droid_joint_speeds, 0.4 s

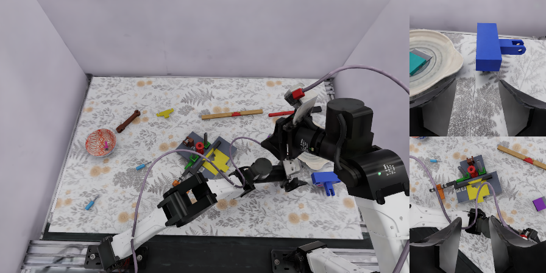R joints 17 72 94 -58 -25 -3, 273 -145 364, 58 61 -53, 62 -76 -19, 36. L joints -61 153 104 49 24 -2, 282 -330 68, 11 -99 0, -99 -11 2, 57. Camera -5 10 909, 46 2 -89, 2 -100 0

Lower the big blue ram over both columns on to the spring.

[-0.01, 0.00, 0.00, 0.00, -0.01, 0.00, 0.62, -0.03, 0.07, 0.04, 0.04, 0.01, 0.01, 0.38]
